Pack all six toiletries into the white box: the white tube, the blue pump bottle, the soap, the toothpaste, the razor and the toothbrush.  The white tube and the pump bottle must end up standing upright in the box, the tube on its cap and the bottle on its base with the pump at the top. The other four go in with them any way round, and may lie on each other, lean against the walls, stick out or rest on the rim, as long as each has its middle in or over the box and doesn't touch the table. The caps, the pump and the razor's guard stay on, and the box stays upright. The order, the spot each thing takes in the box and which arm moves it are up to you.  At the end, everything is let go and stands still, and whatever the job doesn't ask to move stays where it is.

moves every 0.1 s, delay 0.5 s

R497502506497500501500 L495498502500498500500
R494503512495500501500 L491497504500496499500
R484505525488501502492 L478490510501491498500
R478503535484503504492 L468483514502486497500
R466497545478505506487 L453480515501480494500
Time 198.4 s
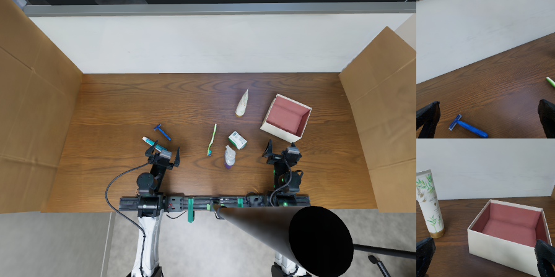C571 R576677309516507598599497484092 L454679307523508597594525475093

R458491551478508508490 L444473515503477493500
R445488548478510510486 L434467508505473492500
R438489542478512511490 L431470502504472491500
R430487532480512513486 L431470489505471492500
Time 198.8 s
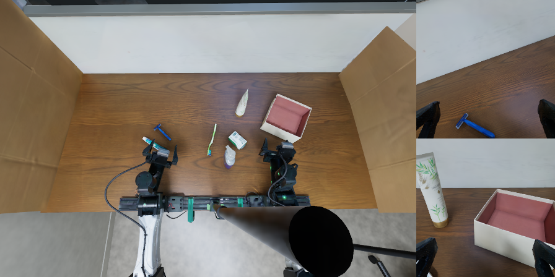C571 R569685316512525596599494490085 L448678310514508599596525485093

R424488527481513514491 L433468480507471492500
R418494516480512515487 L437470467508470493500
R414500509479512516490 L442475459507470493500
R415510501477511517487 L451477453507472493500
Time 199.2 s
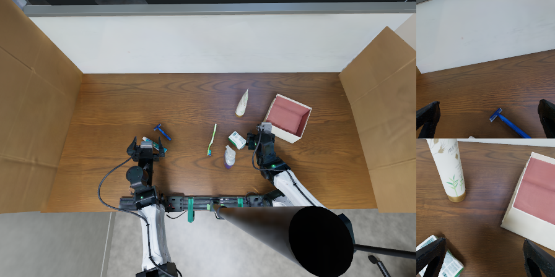C571 R551691328514563577599488492066 L427674313484509598597518514093

R417518497476510517491 L458475452507473495500
R438521497481509516492 L472478462507480497500
R457520498486507514500 L483481474507487499500
R476508499493505510500 L493484487505495500500
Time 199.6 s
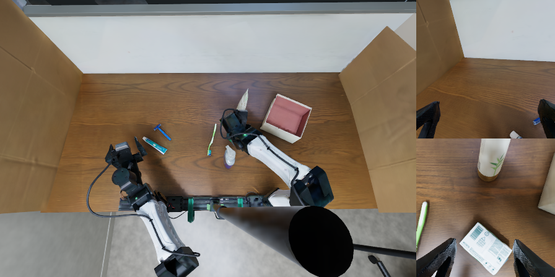C571 R528694331517585550598487489048 L405671303452510587587510547093

R484499502498504507500 L499485495504499501500
R488493505501503505500 L502485500504501501500
R490493506502502504500 L502484501504501502500
R491493506502502503500 L502484501503501502500
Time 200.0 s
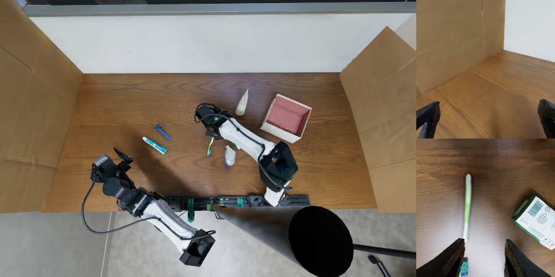C571 R509703329511596526598493484036 L392669289430511570571503570093

R492494506502502503500 L502484501503501502500
R493495505 L502486501503501502500
R496498502 L502491501
R497499501 L501496500
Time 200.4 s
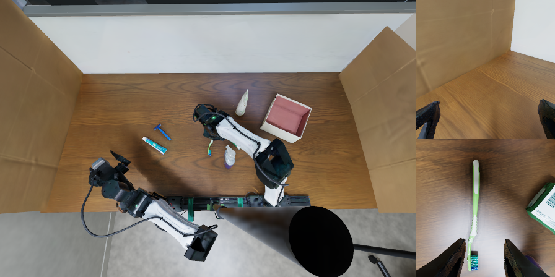C571 R507704328508597522598496482036 L391670288429511569570501572093

L500497500
hold
hold
hold
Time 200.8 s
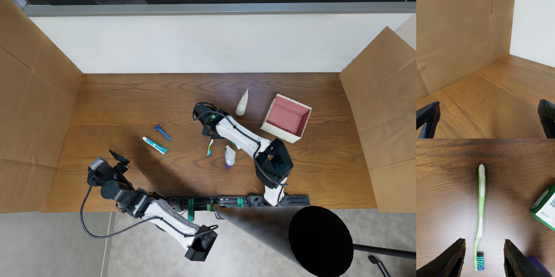C571 R506702329506597524598498480036 L392666288429509570570500571093

hold
hold
R499508499
R498516498
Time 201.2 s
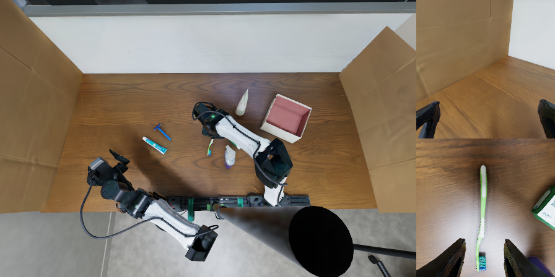C571 R505702330506597524598499480036 L392666288429508570571500571093

R497533497
R499550492498501498500
R506555491496501496500
R510549493496501495500
R511534496497501496500
R510524497498501497500
R511519497
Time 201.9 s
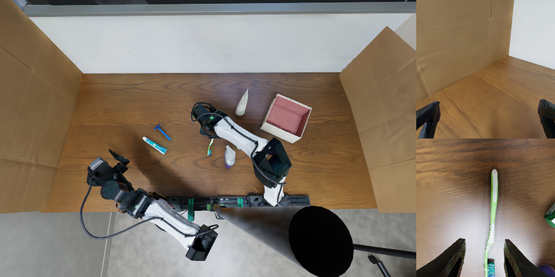C571 R502708331502596527598503481036 L392666288429508570570500571093

R512518497
R513515496498501497500
R513513496498501497500
R512511496498501497500
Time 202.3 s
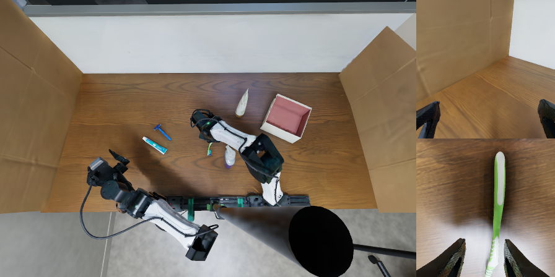C571 R501719331504597525598501481036 L392666288429508570570500571093

R512510496498500497500
R512510496498500497500
R511510496
R509508497499500498464
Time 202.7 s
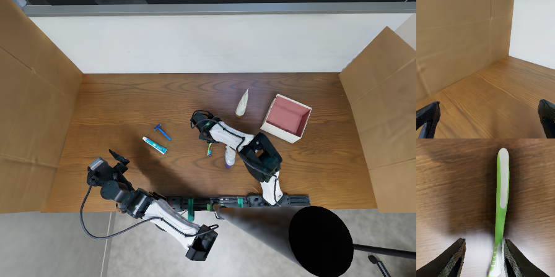C571 R501721331504597525598501481036 L392666288429508570570500571093

R507504500500500499464
R505502500500500499489
R504503499499500500494
R504502499499500500494
R504502499500500500494
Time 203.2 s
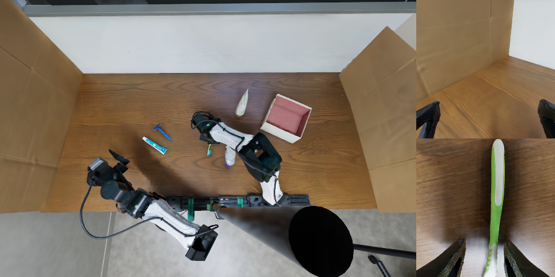C571 R503723330506597524598499480012 L392666288429508570570500571093

R503502499
R504502499
R504502499
R504502499
R504503499
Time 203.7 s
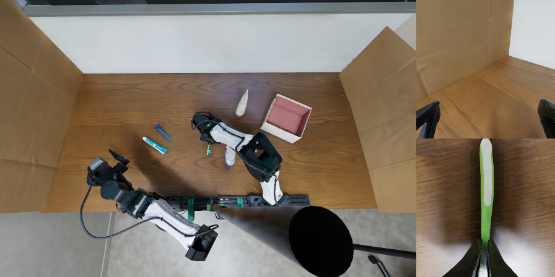C571 R503723330506597524598499480007 L392666288429508570570500571093

R503502499
R504502499
R504502499
R504502499
R498481506502500502494
R492461512506501505494
R493438512506501505494
R491416513507500506494
R490395514509500508494
R491386513510500509494
R505390513510498509494
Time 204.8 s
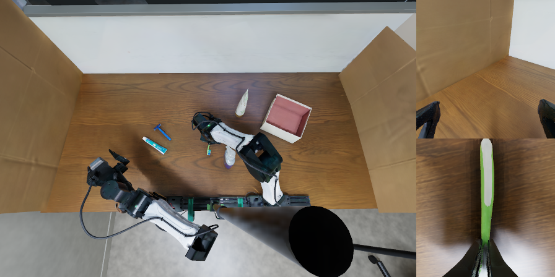C571 R504723329507597523598498480007 L392666288429508570570500571093

R518396514511495508494
R536403515510492507494
R544407516510488507494
R553417516510485507494
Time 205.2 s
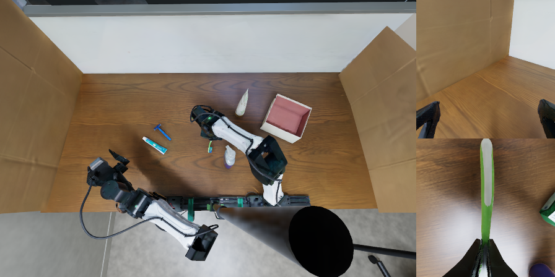C571 R504701330508597522598496480007 L392666288429508570570500571093

R559425516510483506494
R566448513508482504494
R569467513506480503494
R569488512506479503494
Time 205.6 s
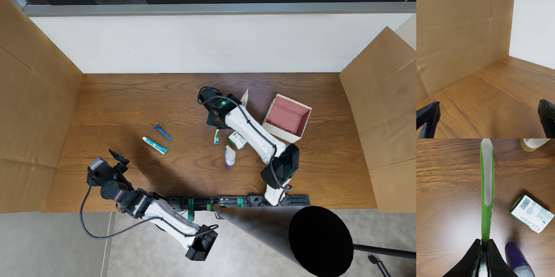C571 R516675334504596526598500482007 L392666288429508570570500571093

R567505513505478503494
R561523512503477503494
R557532513503476504494
R553537513503476504494
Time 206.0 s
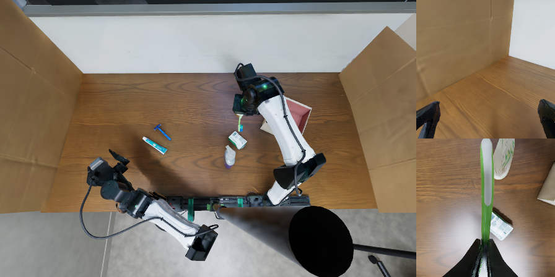C571 R540661342498595531599505491007 L392666288429508570570500571093

R551540514503477505494
R551541516502478505494
R552537517502479505494
R541522515502481505494
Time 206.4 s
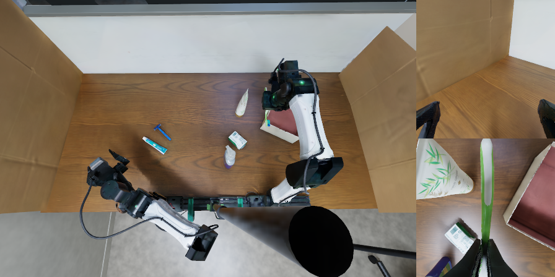C571 R567670349493594532600507503007 L392666288429508570570500571093

R531505516504484504494
R513488514507487503494
R501482513508491502494
R495483510507494502494
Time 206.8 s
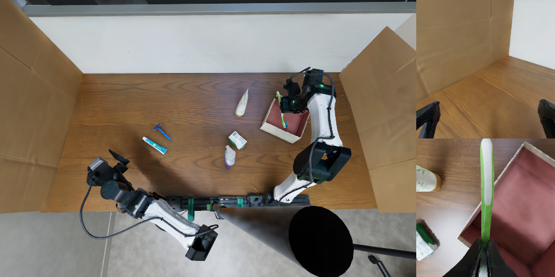C571 R589687352484595528598512516007 L392666288429508570570500571093

R494485508506496502494
R495486508505497502494
R495486507505497502494
R496488506504498501494
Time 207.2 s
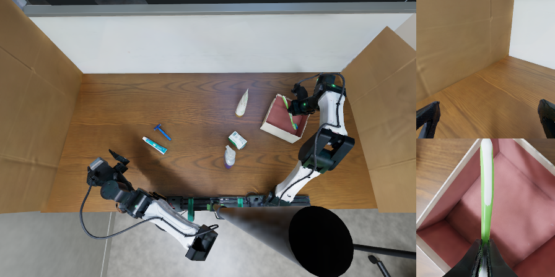C571 R598692354479594525595515526007 L392666288429508570570500571093

R497492504
R498495502
R499496501
hold
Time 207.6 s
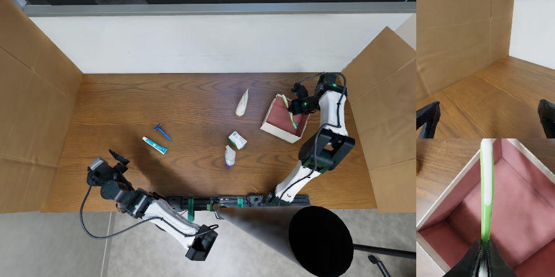C571 R597691356477593527594515529007 L392666288429508570570500571093

hold
R500506499
R500514499
R500534497
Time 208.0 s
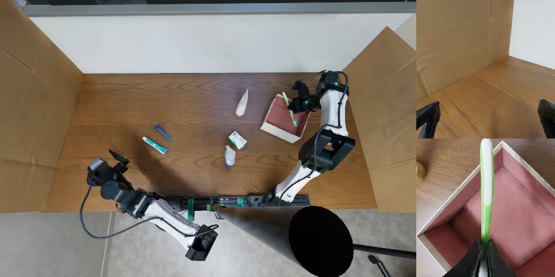C571 R597689357476593529594515530007 L392666288429508570570500571093

R498552492497501501494
R497562489496501501494
R497565489496500501494
R496560488495500502494
R496556487494500502494
R496543488494500502494
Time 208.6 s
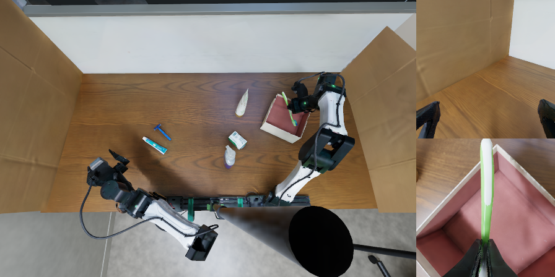C571 R598697358477592532594513531007 L392666288429508570570500571093

R496532489495500502494
R496523490496501501494
R496519490496500501494
R496517489496501501494
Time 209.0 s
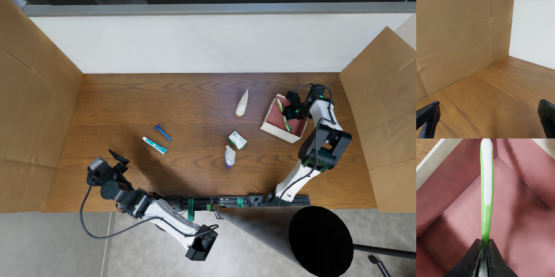C571 R598712358477592532594512531007 L392666288429508570570500571093

R497515490496501501494
R497515489496501501494
R497514490496501501494
R498512492496501501514
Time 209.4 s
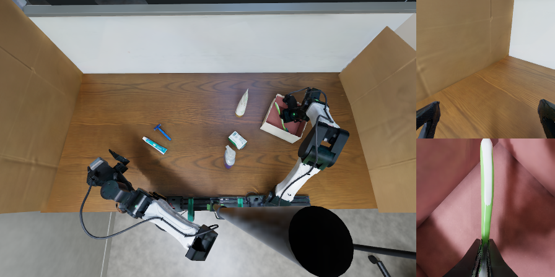C571 R597716358477592532594513531007 L392666288429508570570500571093

R500508496498500501514
R500505497499500500510
R499503498
R502484505502500499500
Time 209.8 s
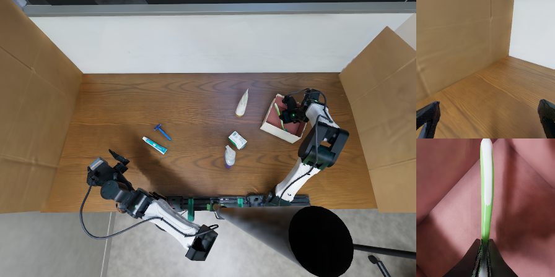C571 R597718357476592531594514531007 L392666288429508570570500571093

R506464511505500497500
R506441512506500497500
R507420514508500496500
R496422508508500496500
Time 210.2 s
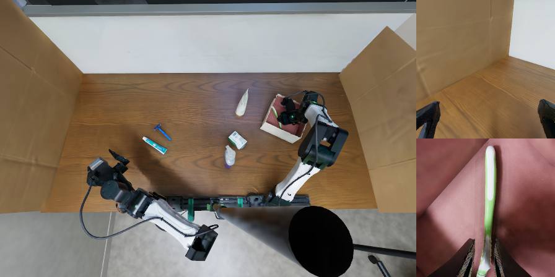C571 R596720355476593529594515531019 L392666288429508570570500571093

R486431503508500496500
R462440496508499497500
R441444492508497498500
R424448485508495499505
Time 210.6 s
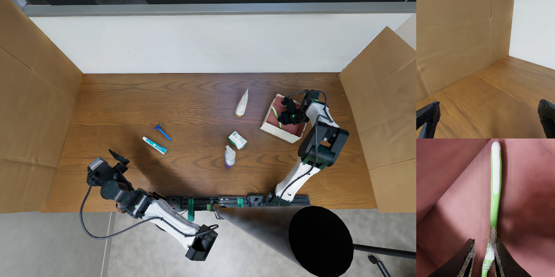C571 R596714354474594524594519530019 L392666288429508570570500571093

R420454482509494500505
R419463481509494500506
R420470479508494500500
R419476478507494501500
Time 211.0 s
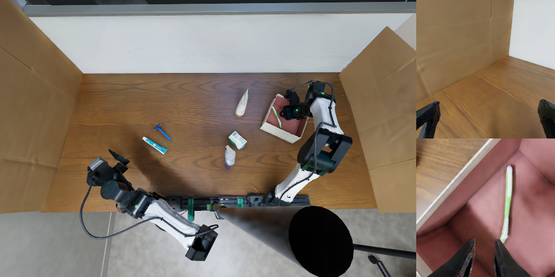C571 R586698352475593528593515534019 L392666288429508570570500571093

R420480478507495501500
R420485478508496501506
R421489478508496502506
R423498478506496501506
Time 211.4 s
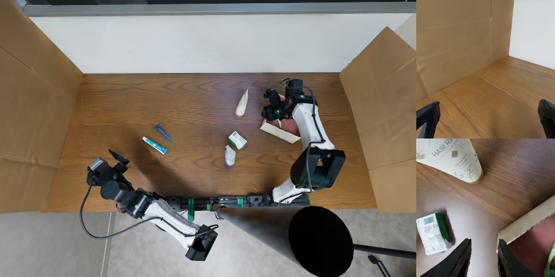C571 R558688346471590531588512547027 L392666288429508570570500571093

R424505479505497501500
R423507481505497502505
R422510483505497502500
R422513484505496502500
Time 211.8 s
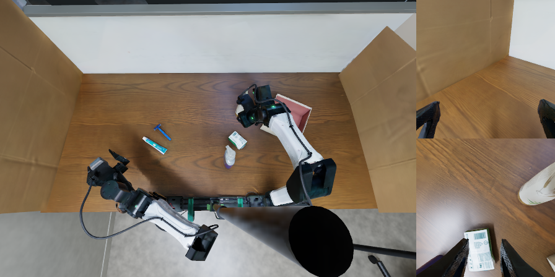C571 R528686339466588534580509559033 L392666288429508570570500571093

R420509486507496503500
R418506488508496504506
R416503490509495505506
R417505489508495505506
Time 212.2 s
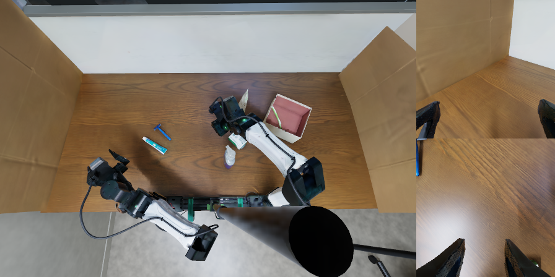C571 R499689332458584535572507569039 L392666288429508570570500571093

R418509487508495504500
R419508486507494504505
R420506485507494504500
R434499490507495505500
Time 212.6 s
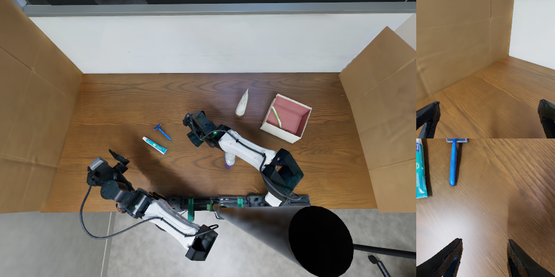C571 R471698324453582534564505577044 L392666288429508570570500571093

R448493494506497505500
R469487501505500504500
R482483505504502504500
R491484505503502503500
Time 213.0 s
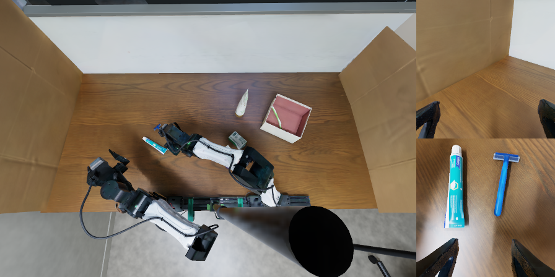C571 R445707316449580531555502584050 L392666288429508570570500571093

R492485504503502503500
R492486504503502503500
R492486504502502503500
R493488502502501502500
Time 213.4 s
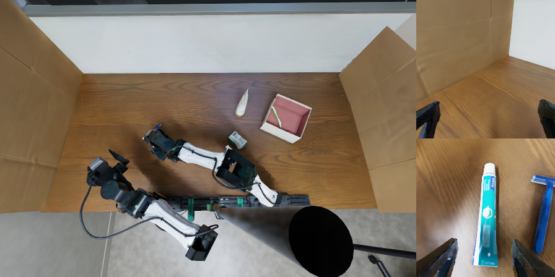C571 R434709314446578531551500586050 L392666288429508570570500571093

R496493500
R498498499
hold
hold
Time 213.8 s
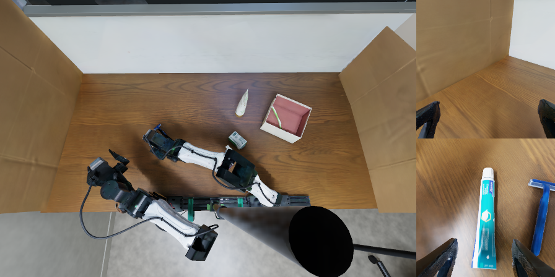C571 R433707315445577533552500586050 L392666288429508570570500571093

hold
hold
hold
hold
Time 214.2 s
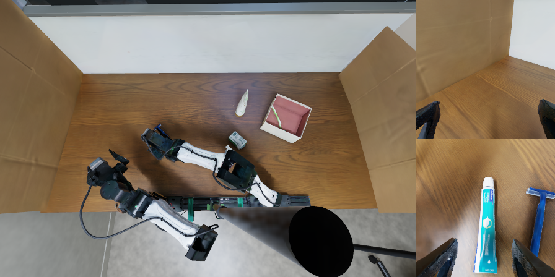C571 R432706315445576534552499585050 L392666288429508570570500571093

hold
hold
R496505503
R493510506500501500500
R484524512500502500500
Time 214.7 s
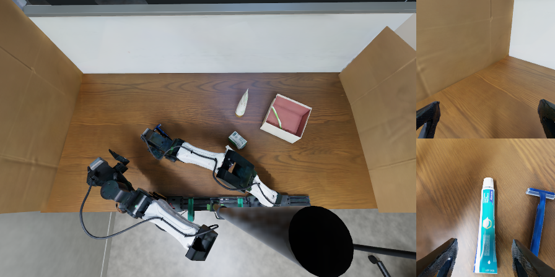C571 R432706315445576534552499585050 L392666288429508570570500571093

R477535518500503500500
R479537518
R485533515
R491519511
R493508511
R495503510
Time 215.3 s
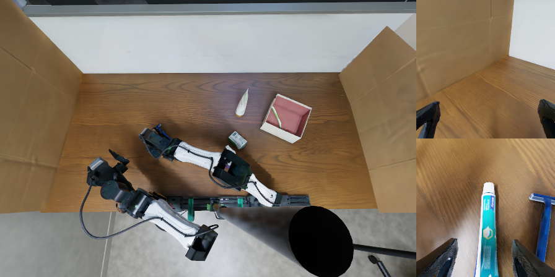C571 R426711318445576535553499585050 L392666288429508570570500571093

R497504509
R500505507
R502504506
R502501506
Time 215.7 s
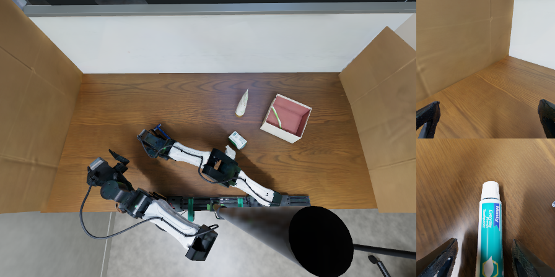C571 R422722320446577535553499585050 L392666288429508570570500571093

R502500506
R502500506
R503501506
R502501505500501500460
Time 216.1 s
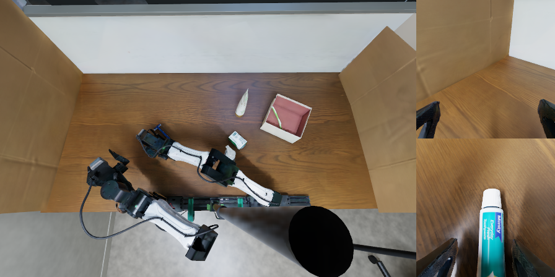C571 R420723321446576535553499585050 L392666288429508570570500571093

R502501503500501500460
R502501503500501500478
R502501503500500500483
R502501503500500500483
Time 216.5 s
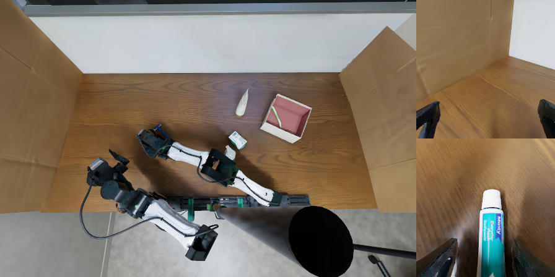C571 R420723321445576535553499585050 L392666288429508570570500571093

R502501502500500500483
R497475506501500504490
R493449508503500507490
R507442506503500505490
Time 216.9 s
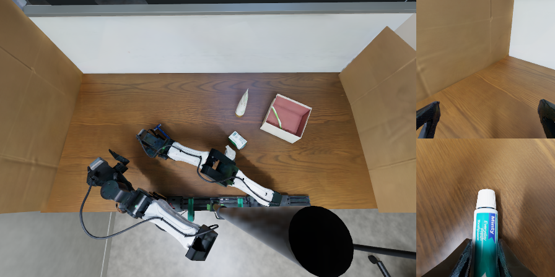C571 R420723321445576535554499584024 L392666288429508570570500571093

R522439504502500504490
R546434502501501503490
R562430503501501503490
R570431502502503503490
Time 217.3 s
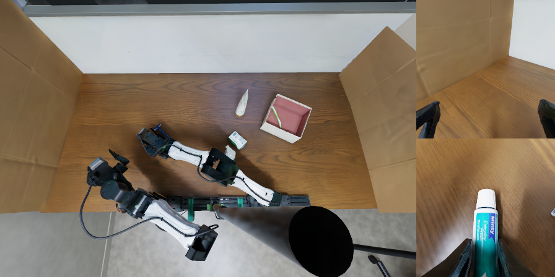C571 R421722323446576536555499584024 L392666288429508570570500571093

R572435499502504503490
R573442495501504502490
R574448493500504501490
R577452493500504500490
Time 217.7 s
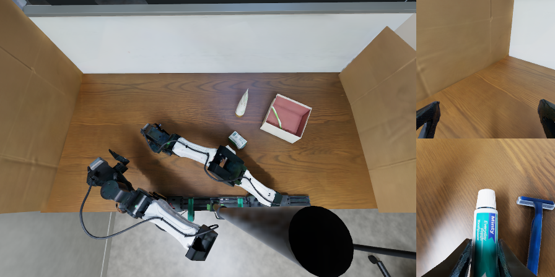C571 R434710325449577538559499581024 L392666288429508570570500571093

R577455493500505500490
R578457493500505500490
R578460493500504500490
R578465495500504500490
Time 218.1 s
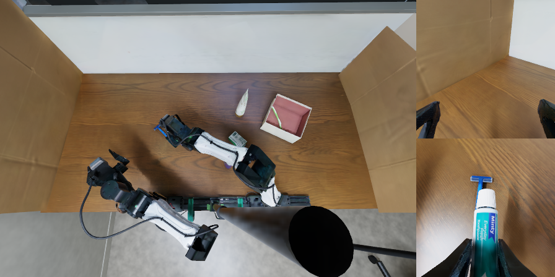C571 R460694328453577542566499575024 L392666288429508570570500571093

R578469497500503500490
R577474499500503500490
R576478500500502500490
R574479504501501500490
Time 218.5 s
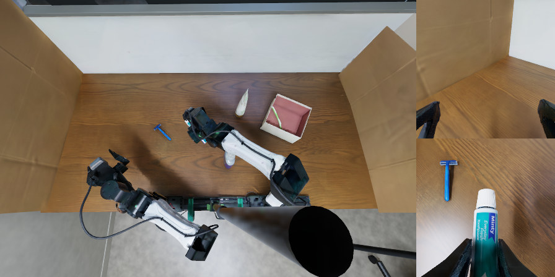C571 R487682329460579546574499567024 L392666288429508570570500571093

R573478508502500500490
R571486512501499499490
R568488517501499499490
R566489522503498500490
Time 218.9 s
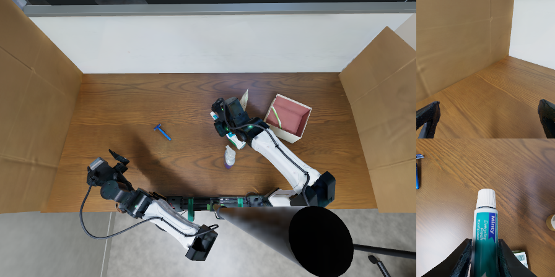C571 R516673333467581549583499556024 L392666288429508570570500571093

R565495525502498499490
R565503526500498499490
R563504528500498499490
R562509530501499500490
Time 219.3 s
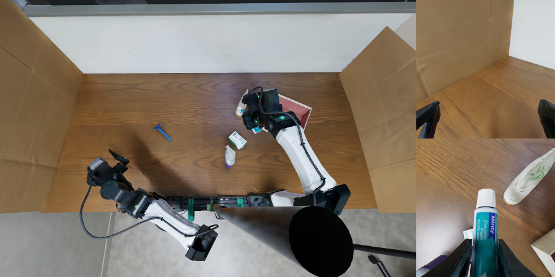C571 R545671339475583550589499546024 L392666288429508570570500571093

R561513530500499500490
R558519529499500500490
R556523529499500501490
R538523521499499501490
